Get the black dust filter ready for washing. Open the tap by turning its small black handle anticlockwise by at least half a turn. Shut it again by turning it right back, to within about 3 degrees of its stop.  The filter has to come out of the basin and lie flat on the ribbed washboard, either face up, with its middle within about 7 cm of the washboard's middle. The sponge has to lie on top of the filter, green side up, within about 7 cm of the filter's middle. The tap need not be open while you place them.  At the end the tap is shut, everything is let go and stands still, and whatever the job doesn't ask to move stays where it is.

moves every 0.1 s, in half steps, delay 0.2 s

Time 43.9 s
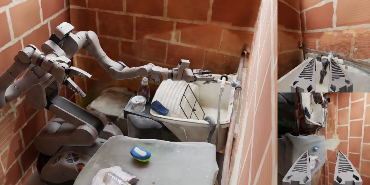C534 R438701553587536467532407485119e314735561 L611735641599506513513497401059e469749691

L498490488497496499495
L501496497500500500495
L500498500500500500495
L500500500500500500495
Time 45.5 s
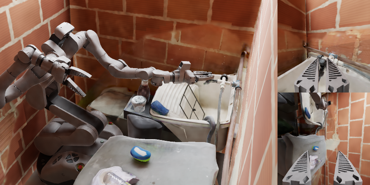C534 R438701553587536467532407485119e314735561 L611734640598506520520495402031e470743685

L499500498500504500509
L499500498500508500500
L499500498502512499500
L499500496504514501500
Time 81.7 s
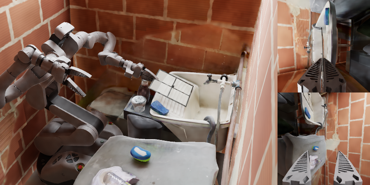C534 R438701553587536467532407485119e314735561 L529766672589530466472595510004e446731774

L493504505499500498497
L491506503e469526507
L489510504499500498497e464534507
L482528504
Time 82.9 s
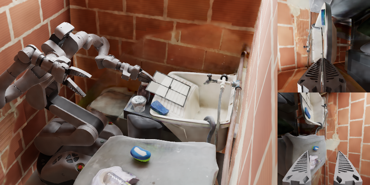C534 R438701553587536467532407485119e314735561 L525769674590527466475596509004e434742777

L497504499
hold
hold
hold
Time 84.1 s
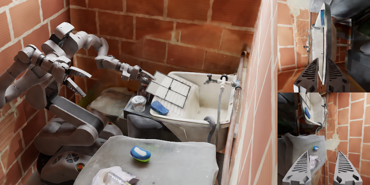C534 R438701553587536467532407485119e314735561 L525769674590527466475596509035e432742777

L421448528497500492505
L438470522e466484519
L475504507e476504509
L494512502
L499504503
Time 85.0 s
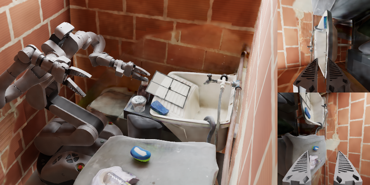C534 R438701553587536467532407485119e314735561 L515763677591524466478597508039e429738780

L501474457509514501500
L501450415517528500500
L503424390520536497500e543478491
L503422390520536497500e538496486
L502456423519526493500
L509474454518518485500
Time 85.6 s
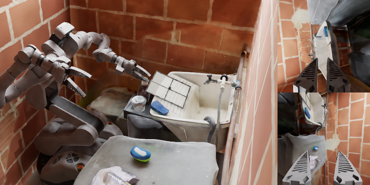C534 R438701553587536467532407485119e314735561 L515754659581532451479594526039e436734778

L508500476519512487500e501506497
L506508476519512489500e497516497
L505512473519512489500
L506508476519512489500
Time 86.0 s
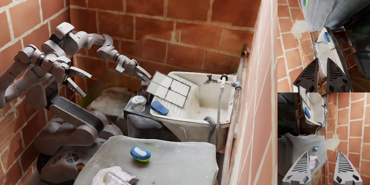C534 R438701553587536467532407485119e314735561 L516752651579531447491591540039e439734777

L508504476519512489505
L508506474521514488505e506512494
L506506476519512487500e502522493
L506508476517512489500
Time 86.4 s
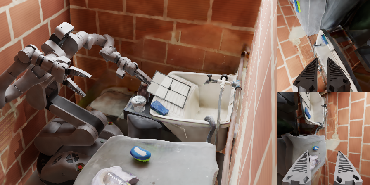C534 R438701553587536467532407485119e314735561 L517754646576533444502585553043e441734776

L506510475519512489500
L506506476519510489500e515506488
L508504476519512487500e515510488
L507504472521514486500
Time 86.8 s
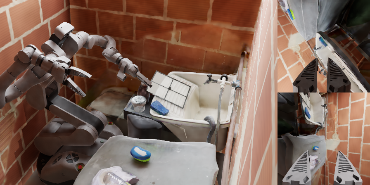C534 R438701553587536467532407485119e314735561 L518756642574535443513577563043e444735774

L506506476519512489500
L508500476517512488505
L509502473519512487505
L508502476519512487500
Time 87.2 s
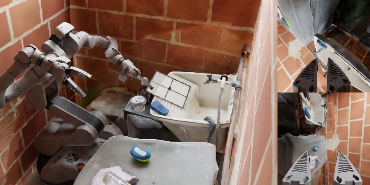C534 R438701553587536467532407485119e314735561 L519758637572537441524567571045e447735772

L508498476519512487500
L508504474521512486500e525506480
L508500476517512488500
L508500476517512488500
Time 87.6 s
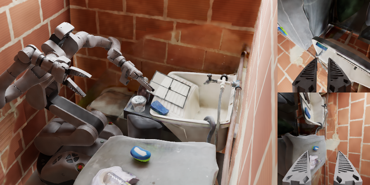C534 R438701553587536467532407485119e314735561 L520760632570539440536553577047e452735769

L508504474519512487500
L508502476519512487500
L507496485510506492500
L504502488509506495519
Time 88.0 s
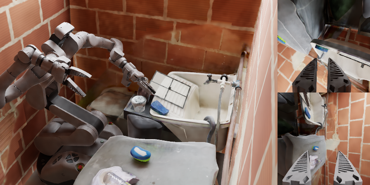C534 R438701553587536467532407485119e314735561 L521762627568541439546540579047e456736766

L500510487511510496519
L500512487512510498511
L500512489510510498500
L500510489509508497517
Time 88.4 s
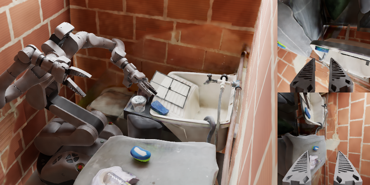C534 R438701553587536467532407485119e314735561 L521764625566544439551533579065e459735764

L499512492509508497517
L499508492509508497510
L499508492508506497500
L497508491506506500500
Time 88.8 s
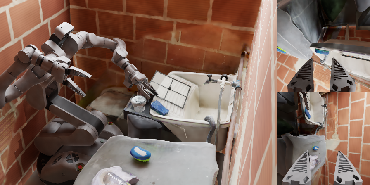C534 R438701553587536467532407485119e314735561 L521766624564546438556527578081e461733762

L498506490506506500500
L499504492506506498500
L497506492506506498517
L497508492506506498517
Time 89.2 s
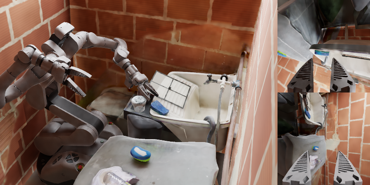C534 R438701553587536467532407485119e314735561 L521767623562548438559523577081e462733761

L497506492506506498510
L497506492506506498500
L499508492506506500500
L499508492506506500500
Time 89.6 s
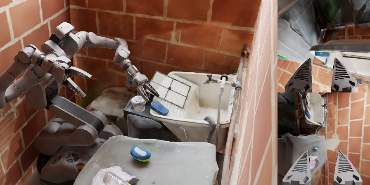C534 R438701553587536467532407485119e314735561 L521768622560550438562519576097e464732760

L497506491506506498500
L497506492506504498500
L498502494
hold
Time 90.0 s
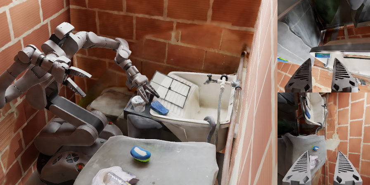C534 R438701553587536467532407485119e314735561 L521770621559552438565516575097e465731759

Le503490501
Le501490502
hold
hold
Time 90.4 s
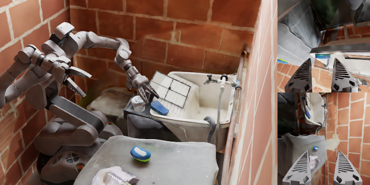C534 R438701553587536467532407485119e314735561 L521770621559552439565515575097e466731758

hold
hold
hold
hold
hold
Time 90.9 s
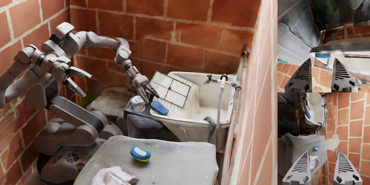C534 R438701553587536467532407485119e314735561 L521770621559552438565515575097e466731758

hold
L505506496500500500495
L511510490500500500495
L517510489
L514508491
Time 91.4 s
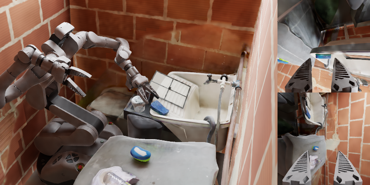C534 R438701553587536467532407485119e314735561 L521771620559553438565515575092e466731758

L512508491
L512508491
L512508491
L511506494
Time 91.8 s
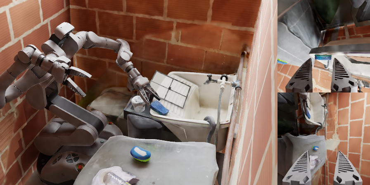C534 R438701553587536467532407485119e314735561 L523773618559552438565516575092e467732756

L509506495
L509506495
L509506495
L509504497
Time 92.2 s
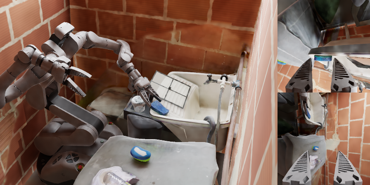C534 R438701553587536467532407485119e314735561 L525774616559552438565516575092e468733754

L509504497
L509506495
L509506495
L509506495
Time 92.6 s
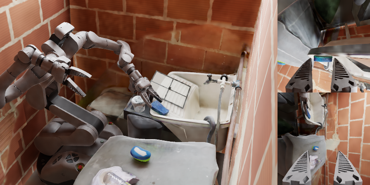C534 R438701553587536467532407485119e314735561 L526775615559552438565516575092e468734753

L509506497
L509506495
L508504497
L506502498500500500495
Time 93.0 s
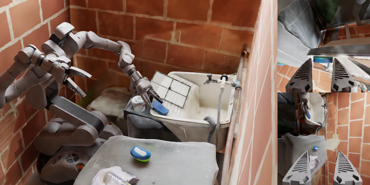C534 R438701553587536467532407485119e314735561 L527776614559552438565516575092e469735752

L504502501500500500495
L504502501502500499492
L505500502502500499492
L503502503502500499492
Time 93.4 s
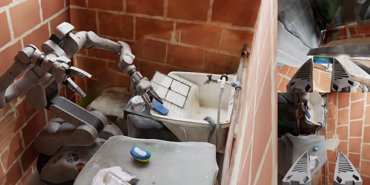C534 R438701553587536467532407485119e314735561 L527776614558552438565516574085e469735752

L501502502500500500492
L501502502500500500492
L503500501500500500492
L503498501500500500492
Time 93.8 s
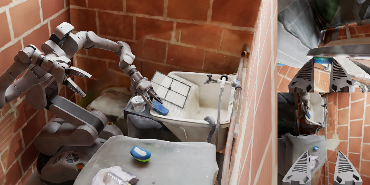C534 R438701553587536467532407485119e314735561 L527776614558553438565515574070e469735752

L503498501500500500492
L500498500500500500492
L500500500500500500495
L500500500500500500495
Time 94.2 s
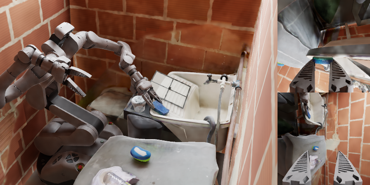C534 R438701553587536467532407485119e314735561 L528776614558553438565515574065e469735752

L500500500500500500506
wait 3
L487452505
L472406510
L481424505
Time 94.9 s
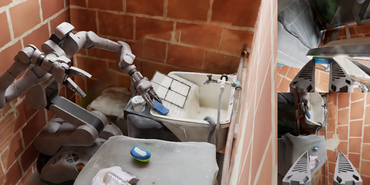C534 R438701553587536467532407485119e314735561 L526774615558554438565516575065e470734752

L496472499
hold
hold
hold
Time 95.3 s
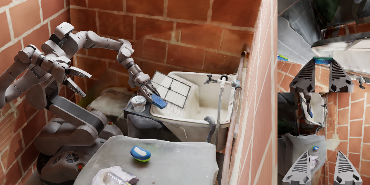C534 R438701553587536467532407485119e314735561 L524764615558553438565516574065e470731753

L499496504488492509500
L500492511476484517500
L499496515471480521500
L497500514470480523500
L494500513470480523500
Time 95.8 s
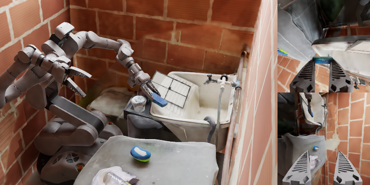C534 R438701553587536467532407485119e314735561 L525762617560549437556530577065e467733755

L494500513470480523500
L495500515470480523500
L497500514470480523500
L496498512470482523500
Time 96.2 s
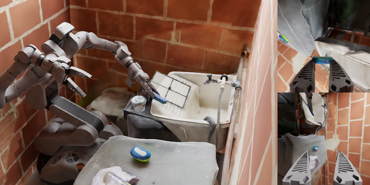C534 R438701553587536467532407485119e314735561 L525759619562545435539554575065e462738758

L495496510470482523500
L496498512470480523500
L496498512470480523500
L496496512470480523500e480528499
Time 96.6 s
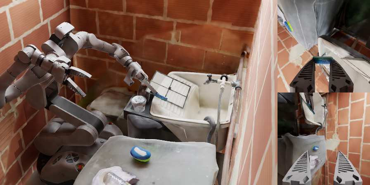C534 R438701553587536467532407485119e314735561 L525757622564541435520573566065e457744760

L498494513470480522500e482528496
L498494513470480522500
L498492513470480522500
L498492513470480523500
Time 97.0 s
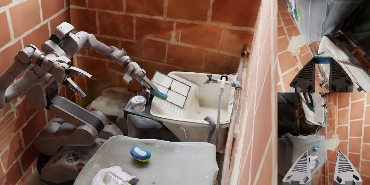C534 R438701553587536467532407485119e314735561 L526756624567537436500586550065e453751758

L498492513470480523500
L501490515470480522500
L501490515470480522500e487532475
L504498518468482522500e480528486
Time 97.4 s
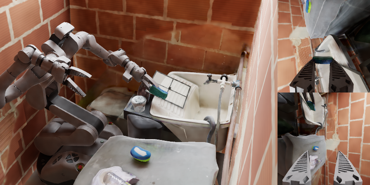C534 R438701553587536467532407485119e314735561 L526754627570535438481593531065e449759755

L509504518467484520500
L510510522467484520500
L509512520466486523500
L509512520466486523500
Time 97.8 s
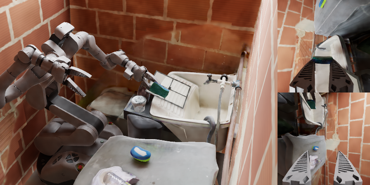C534 R438701553587536467532407485119e314735561 L528753631573531439466594506065e443765752

L510512522467484520500
L510512522467484520500
L510512522466486523500
L510512522466486523500
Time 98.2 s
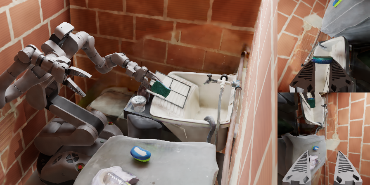C534 R438701553587536467532407485119e314735561 L531754635575527440454587481065e434773748

L510512522467484520500
L510512522467484520500
L511512524465486521500
L513510523465486521500
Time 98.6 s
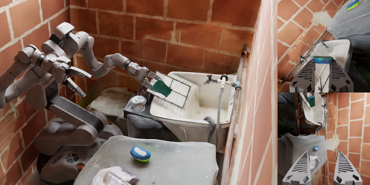C534 R438701553587536467532407485119e314735561 L533755639577524441446573458065e425779742

L512512521468486522500e460522459
L512514521468484522500
L513512523467484520500
L513512523465484521500
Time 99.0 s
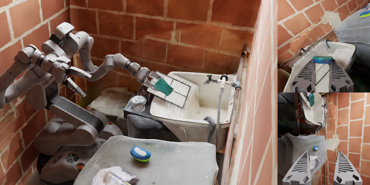C534 R438701553587536467532407485119e314735561 L536756643580521444442553438065e416783734

L513514523466484523500
L513514523466486523500
L513512523465486521500
L513512523467484520500
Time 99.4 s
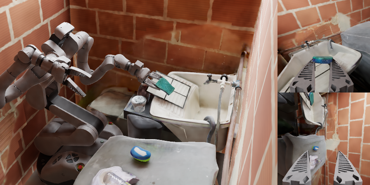C534 R438701553587536467532407485119e314735561 L538757648582520447443528422065e409786723

L512514521468484522500e483500453
L509518518478490516500e489500483
L508518516489496506500
L507520512
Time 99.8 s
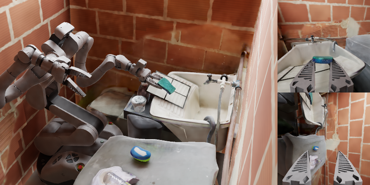C534 R438701553587536467532407485119e314735561 L541760652585520450449504414065e404786715

L503524509497498503500
L503522508e494500519
L503520509e499500526
L504520511499498503500
